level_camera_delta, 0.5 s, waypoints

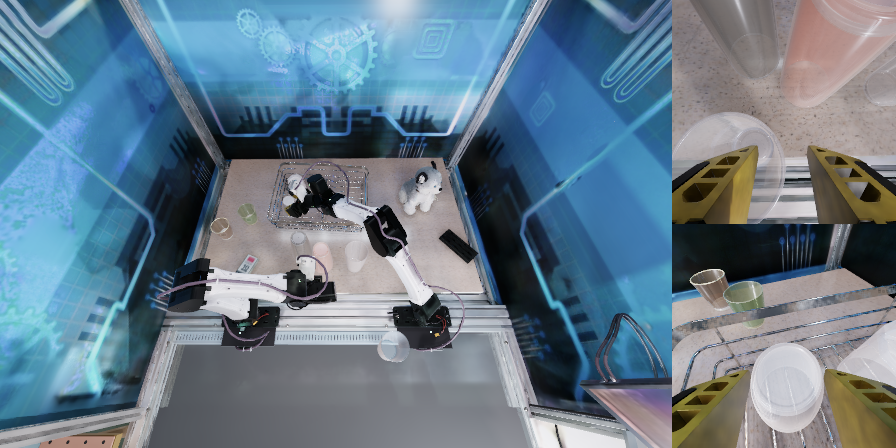R -192 855 606, -86 45 25, 29 2 96, 61. L -96 868 278, 3 85 53, 100 -3 0, 43. Camera 953, 0 86 51, 100 0 0

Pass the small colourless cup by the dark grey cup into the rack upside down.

R501504499501500500517 L497505501499501503457
